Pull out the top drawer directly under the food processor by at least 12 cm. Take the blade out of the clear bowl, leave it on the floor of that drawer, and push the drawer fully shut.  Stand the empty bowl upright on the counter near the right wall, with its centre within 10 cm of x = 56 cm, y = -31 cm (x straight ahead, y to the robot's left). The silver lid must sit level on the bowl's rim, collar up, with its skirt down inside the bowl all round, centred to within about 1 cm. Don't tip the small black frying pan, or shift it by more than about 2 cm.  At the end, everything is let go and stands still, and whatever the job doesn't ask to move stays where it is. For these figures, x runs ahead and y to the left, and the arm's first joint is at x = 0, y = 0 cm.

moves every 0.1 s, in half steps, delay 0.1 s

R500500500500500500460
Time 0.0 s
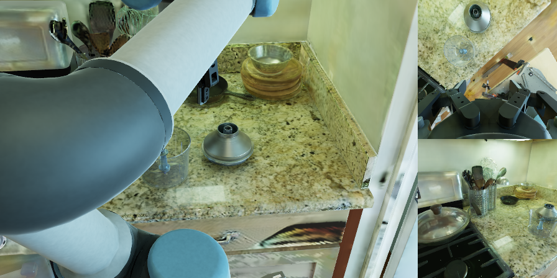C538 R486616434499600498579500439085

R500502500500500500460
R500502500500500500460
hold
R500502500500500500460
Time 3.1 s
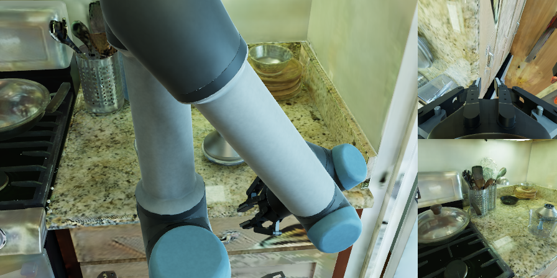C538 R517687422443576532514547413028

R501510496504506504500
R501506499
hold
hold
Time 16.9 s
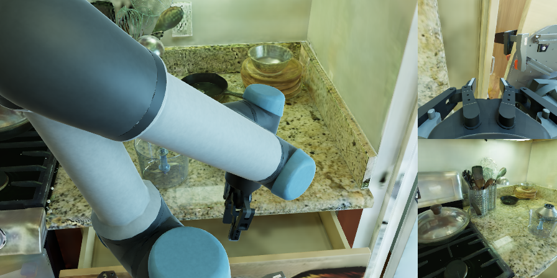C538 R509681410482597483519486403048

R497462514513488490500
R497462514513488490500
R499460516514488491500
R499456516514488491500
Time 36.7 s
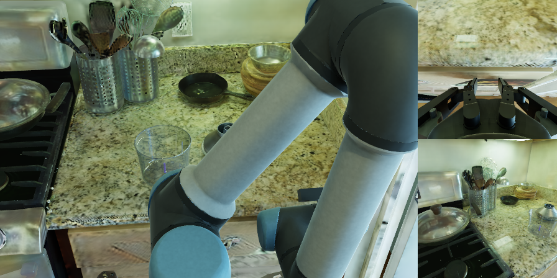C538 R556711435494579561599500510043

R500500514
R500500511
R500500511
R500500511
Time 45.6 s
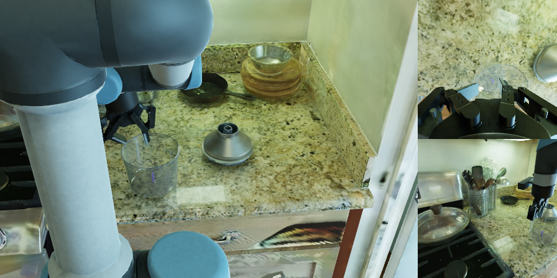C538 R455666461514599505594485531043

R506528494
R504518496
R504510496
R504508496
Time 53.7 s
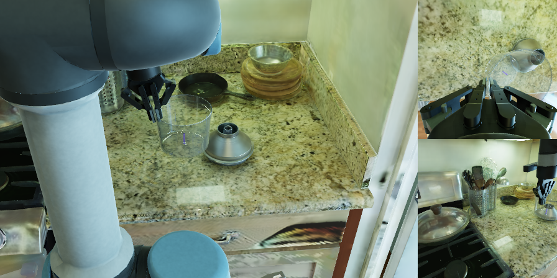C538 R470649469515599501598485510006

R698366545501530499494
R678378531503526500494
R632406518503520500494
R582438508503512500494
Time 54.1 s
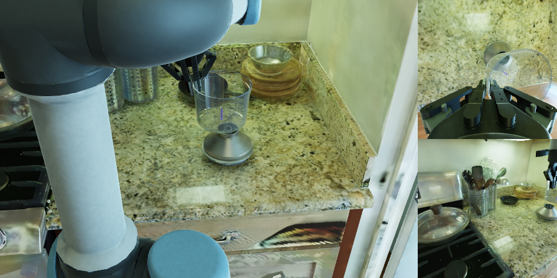C538 R493635476515599499599485499006

R544464504500506500494
R521478501
R510486501
R504490501
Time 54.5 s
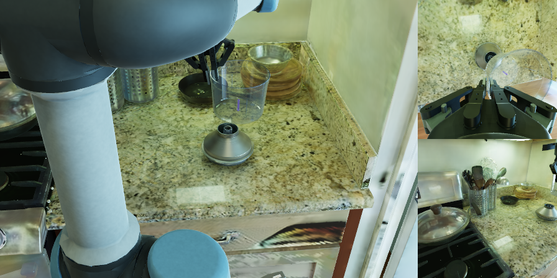C538 R500630476515599499599485495006

R501494501
R500496500
hold
hold
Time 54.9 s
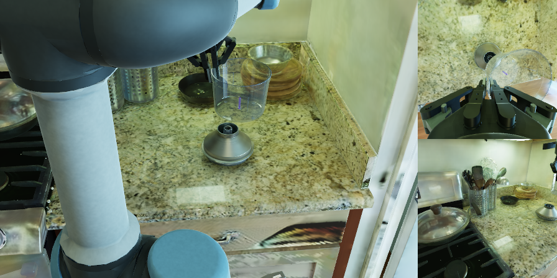C538 R501629476515599499599485495006

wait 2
R516516513500504500494
R560558548500512500494
R622616587500522500494
R687680618500532500494
R666660600500528500494
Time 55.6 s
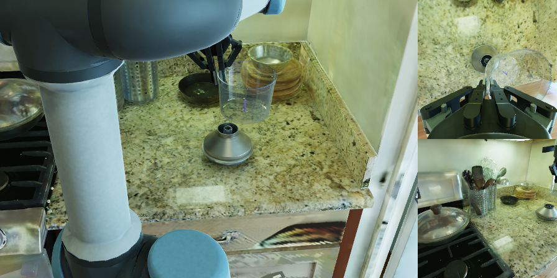C538 R507634481515599498598485491006

R694694594500532500494
R643646563500524500494
R651660552500526500494
R629640538500522500494
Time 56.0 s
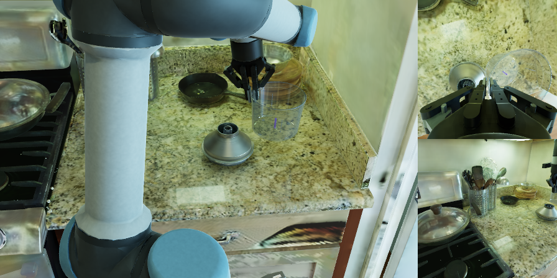C538 R528655493514599496597485479006

R596606525500516500494
R564572515500510500494
R535542507500506500494
R518524504
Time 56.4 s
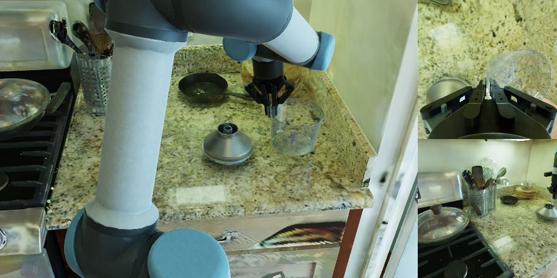C538 R540668496514599496595485472006

R508514503
R504510501
R503506500
R500504500
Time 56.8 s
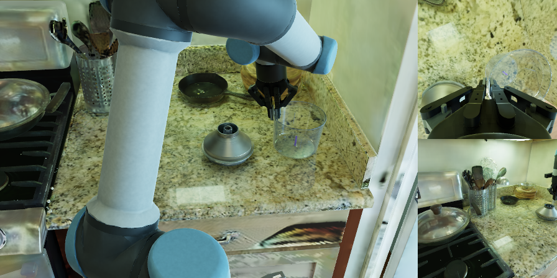C538 R542670497514599496595485471006

hold
hold
hold
hold
R499500499500500500540
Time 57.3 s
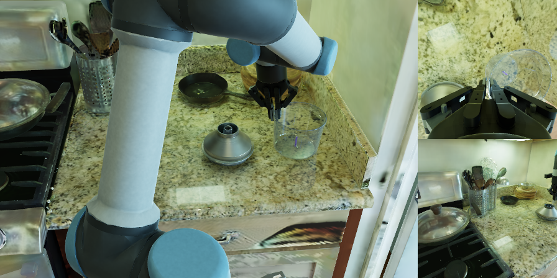C538 R542670497514599495595485471006

R499500499500500500540
R500500500500500500540
R500502500500500500540
R496490499503500506540
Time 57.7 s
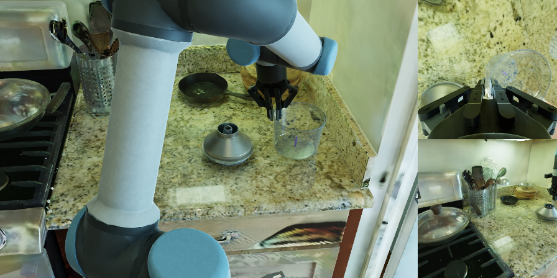C538 R542670497514599495595485471019

R492478497503500511540
R487468496504500516540
R489468494504500516539
R487462496504500516537
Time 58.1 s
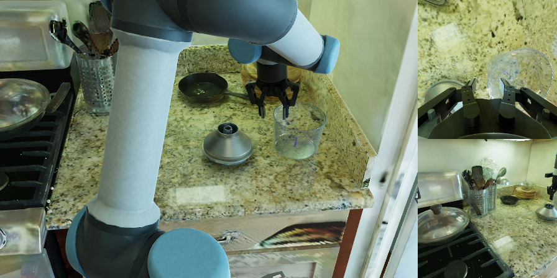C538 R541669497511599496595489471053

R487458496506500517527
R487454496507500518513
R492460497507500516500
R493470499506500511500
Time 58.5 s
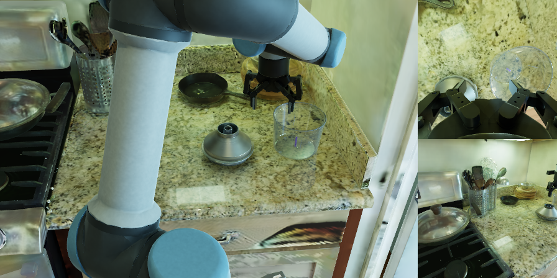C538 R539665496504600498596496471085

R497478500503500506500
R500486500
R501490501
R501492501
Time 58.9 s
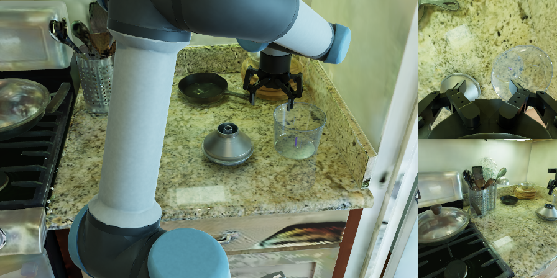C538 R538662496500600499596500471085

R501492501
R501494501
hold
hold
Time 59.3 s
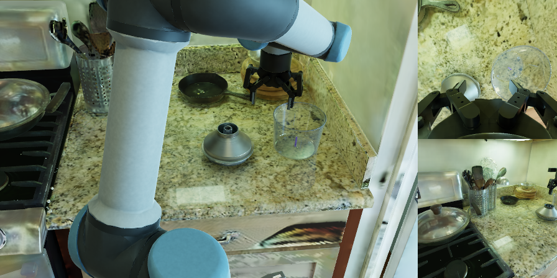C538 R538661496500600500596500471085

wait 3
R463506489
R384512461
R309522426
R290524413
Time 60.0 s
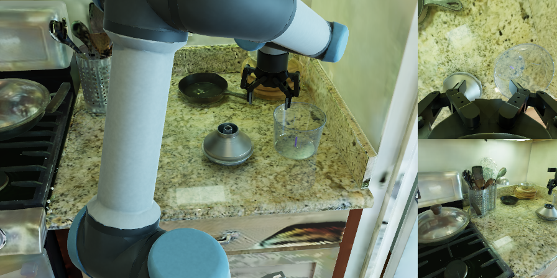C538 R534662494500600500596500471085

R330520427
R387516447
R436510468
R467506482
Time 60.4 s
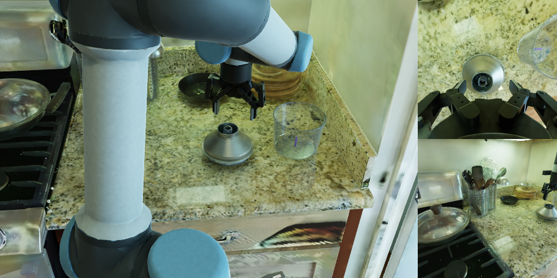C538 R513664486500600500596500471085

R483504492
R490504496
R494504497
hold
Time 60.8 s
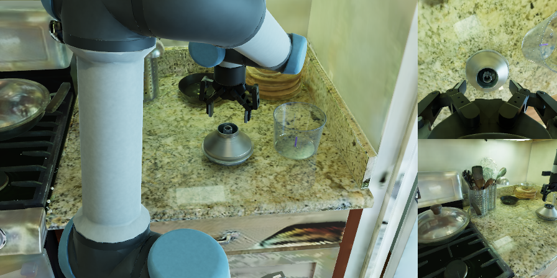C538 R510664485500600500596500471085

hold
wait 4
R503516503
R503546503
R501560501
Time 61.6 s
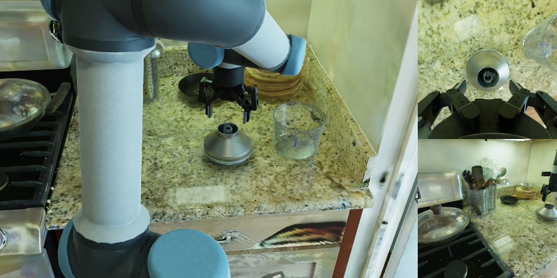C538 R510665484500600500596500471085

R501556499
R501542499
R500526497
R501516499
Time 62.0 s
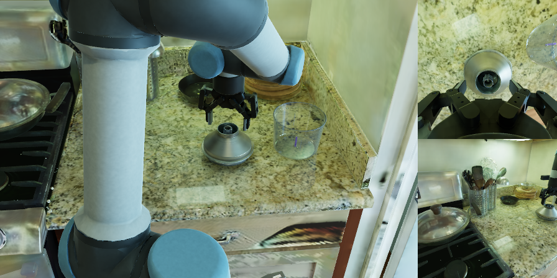C538 R510670485500600500596500471085

R501510499
R501508499
R501506499
hold
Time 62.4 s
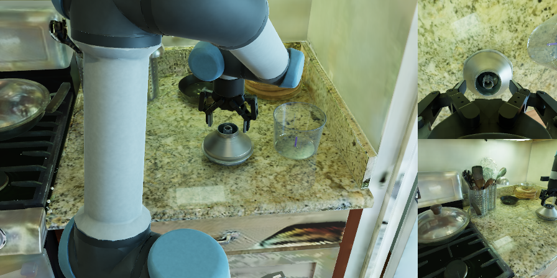C538 R510672485500600500596500471085

hold
hold
hold
hold
R499498499500500500460
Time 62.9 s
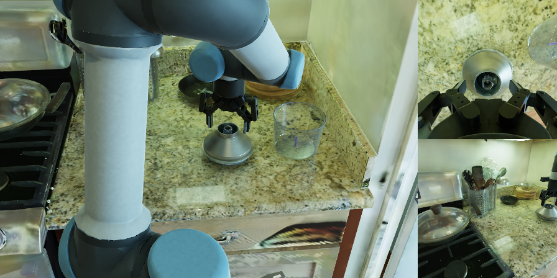C538 R510672485500600500596500471085

R499500499500500500460
R499500499500500500460
hold
R499500501501500501460
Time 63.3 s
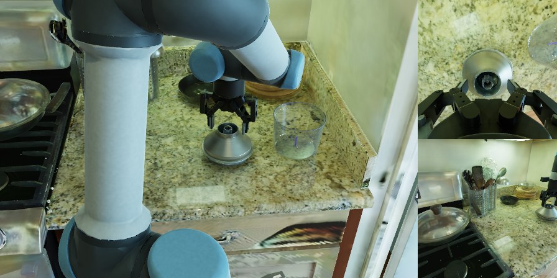C538 R510672484500600499596500471070

R499498501501500501460
R499500501500500500460
R500500500500500500460
R507482504500500500460
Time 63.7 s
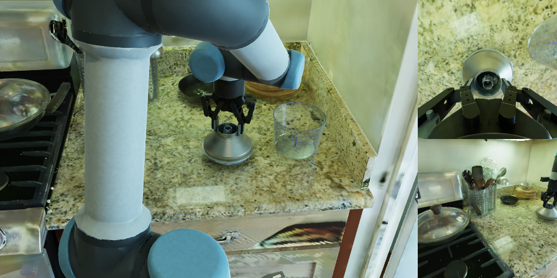C538 R510672484500600500596500471052

R527436513
R551374520
R569316521
R576288514
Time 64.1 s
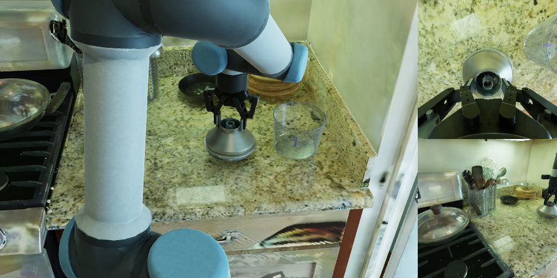C538 R513667485500600499596500471052

R565306505
R545356500
R528406497
R516446499
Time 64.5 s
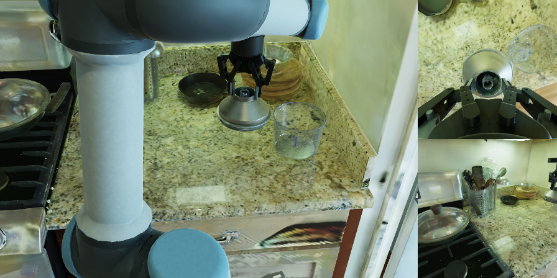C538 R520645486500600499596500471052

R508470500
R504484501
R501496501
R500504503
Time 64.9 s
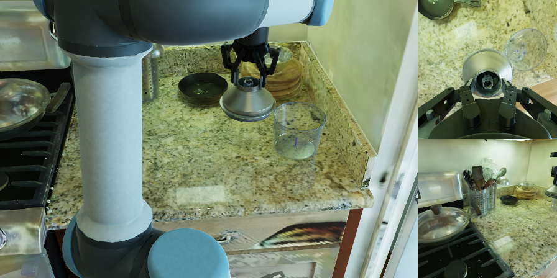C538 R522639486500600499596500471052

R497508503
R497510503
R499510501
R497510500
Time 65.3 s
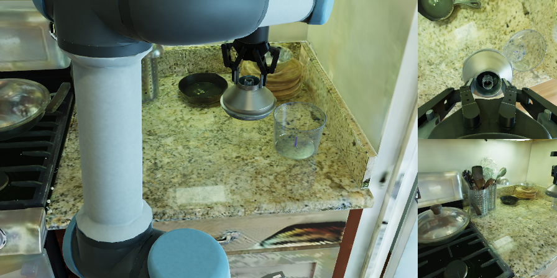C538 R522639486500600500596500471052

R497508500
R496506499
R499504499
hold
